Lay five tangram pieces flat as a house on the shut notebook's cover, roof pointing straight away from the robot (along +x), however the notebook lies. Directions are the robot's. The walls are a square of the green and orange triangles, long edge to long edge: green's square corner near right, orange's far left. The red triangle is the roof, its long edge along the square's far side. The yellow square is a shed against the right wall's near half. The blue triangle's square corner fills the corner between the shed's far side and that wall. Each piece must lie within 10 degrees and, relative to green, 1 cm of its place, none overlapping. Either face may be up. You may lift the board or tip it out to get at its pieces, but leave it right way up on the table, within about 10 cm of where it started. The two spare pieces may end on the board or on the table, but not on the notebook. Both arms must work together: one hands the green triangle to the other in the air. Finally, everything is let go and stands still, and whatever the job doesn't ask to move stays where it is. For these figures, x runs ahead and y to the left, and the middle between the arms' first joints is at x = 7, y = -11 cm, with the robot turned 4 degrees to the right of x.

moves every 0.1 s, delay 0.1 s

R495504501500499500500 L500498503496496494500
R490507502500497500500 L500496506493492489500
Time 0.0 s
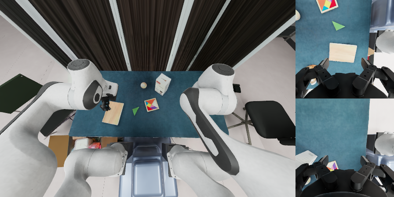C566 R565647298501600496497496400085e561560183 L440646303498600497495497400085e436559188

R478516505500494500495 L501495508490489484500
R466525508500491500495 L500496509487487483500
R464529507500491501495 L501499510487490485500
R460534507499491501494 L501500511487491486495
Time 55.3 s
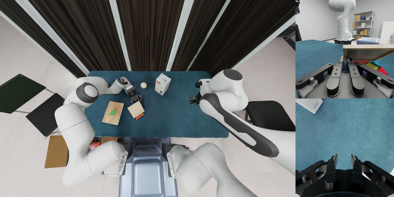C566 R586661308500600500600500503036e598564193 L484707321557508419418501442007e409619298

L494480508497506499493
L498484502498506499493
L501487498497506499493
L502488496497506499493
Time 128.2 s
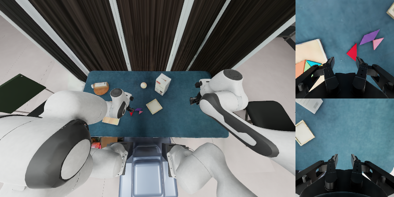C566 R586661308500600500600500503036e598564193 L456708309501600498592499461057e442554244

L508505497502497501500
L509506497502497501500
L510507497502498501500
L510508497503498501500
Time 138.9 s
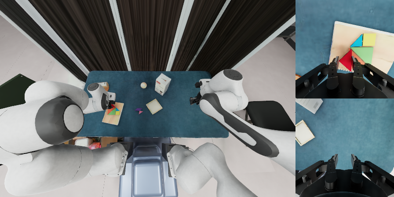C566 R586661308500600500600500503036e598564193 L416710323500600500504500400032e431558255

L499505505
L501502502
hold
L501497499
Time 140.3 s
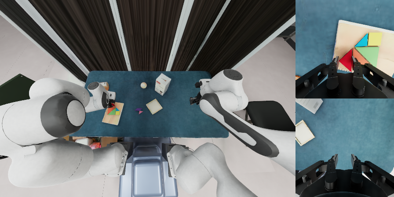C566 R586661308500600500600500503036e598564193 L416712325501600500504500400032e430559257

L500500497
hold
hold
hold
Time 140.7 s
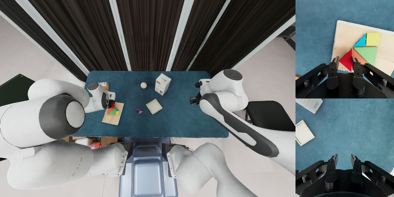C566 R586661308500600500600500503036e598564193 L416711324501600500504500400032e430559257

hold
L500501501
L501502501
L501503501
L501504501
L501505501
L501505501
L501506501
L501506501
L501506501
L501506502
L501506502
L501506502
L501506502
L501506501
L501504502
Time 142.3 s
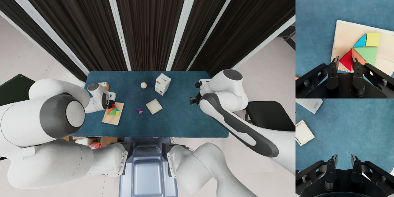C566 R586661308500600500600500503036e598564193 L416712323501600500504500400032e430559257

L501502502
L501500503
L501499504
L500499504
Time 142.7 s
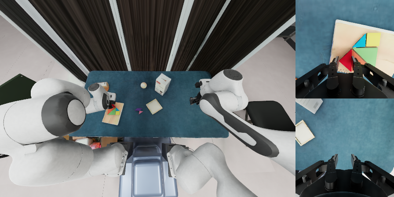C566 R586661308500600500600500503036e598564193 L416713323501600500504500400032e430559258

L500499503
hold
hold
hold
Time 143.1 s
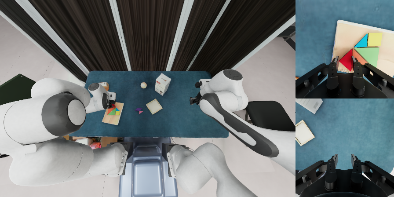C566 R586661308500600500600500503036e598564193 L416713324501600500503500400032e430559258

hold
hold
hold
hold
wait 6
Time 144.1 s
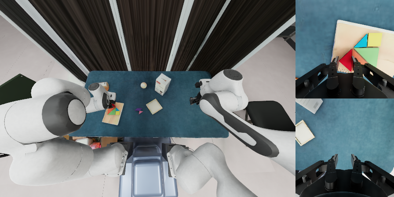C566 R586661308500600500600500503036e598564193 L416713324501600500504500400032e430560258

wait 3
L500499500500499500514
L500499500500499500514
L500499500500499501514
L500499500500500501511
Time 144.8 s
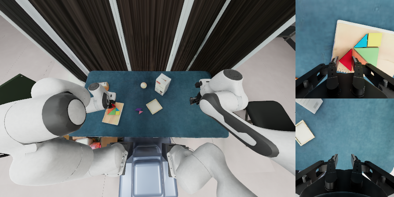C566 R586661308500600500600500503036e598564193 L416713324501600500504500400041e430560258

hold
hold
hold
hold
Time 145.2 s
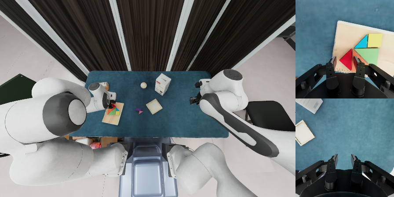C566 R586661308500600500600500503036e598564193 L416713324501600500504499400046e430560258

hold
hold
hold
L500489499
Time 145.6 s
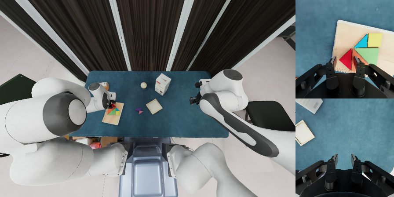C566 R586661308500600500600500503036e598564193 L416713324500600499504499400046e430559258

L500478500
L494457499501500500515
L489439499501500500515
L484427497501500500531
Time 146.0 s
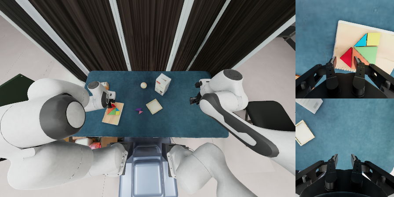C566 R586661308500600500600500503036e598564193 L415707325500600498504498400059e431557252

L480422495502500500519
L483434494502501500523
L485449493502502500511
L491471492501502499507
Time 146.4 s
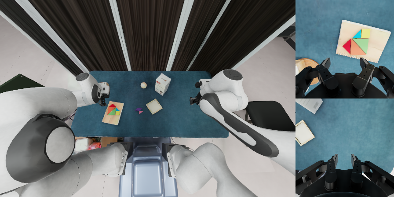C566 R586661308500600500600500503036e598564193 L410686325500600500506500400084e433553237

L495487493
L497497494
L498501495500503500500
L498501496500503500500
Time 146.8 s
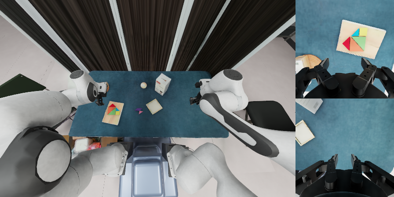C566 R586661308500600500600500503036e598564193 L409683325500600500507500400085e434552232

L498501496500503500500
L499501496
L500501496
L501501497
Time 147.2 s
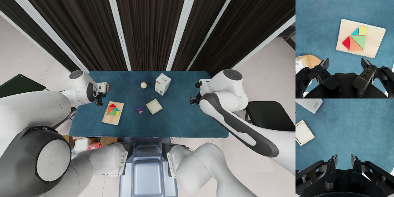C566 R586661308500600500600500503036e598564193 L408683324500600500505500400085e434552232

L502500498
L502499500
L501498500
L501498500
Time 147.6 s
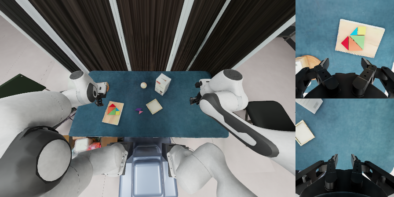C566 R586661308500600500600500503036e598564193 L408684324500600499504499400085e434552232

hold
hold
hold
hold
hold
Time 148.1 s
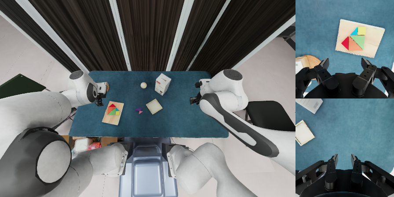C566 R586661308500600500600500503036e598564193 L409683324500600500504500400085e434552231

hold
hold
hold
hold
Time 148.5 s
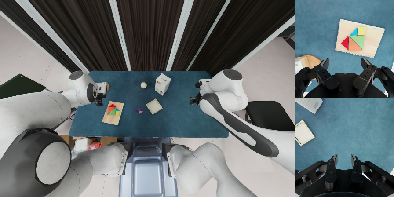C566 R586661308500600500600500503036e598564193 L409683323500600500504500400085e434552231

hold
hold
hold
hold
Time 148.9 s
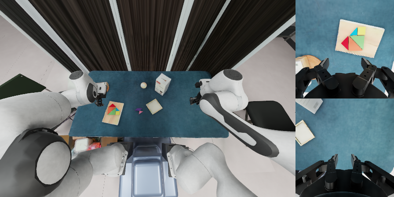C566 R586661308500600500600500503036e598564193 L409683323500600500504500400085e434552231

hold
hold
hold
hold
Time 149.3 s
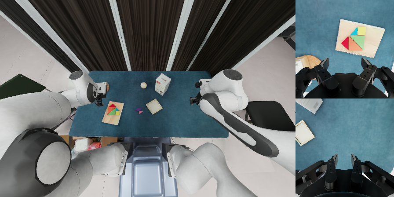C566 R586661308500600500600500503036e598564193 L409683324500600500504500400085e434552231

hold
hold
hold
hold
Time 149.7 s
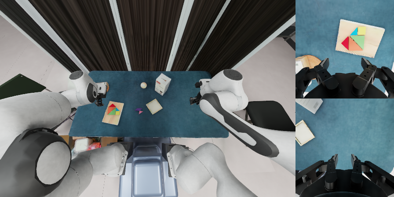C566 R586661308500600500600500503036e598564193 L409683324500600500504500400085e434552231

done
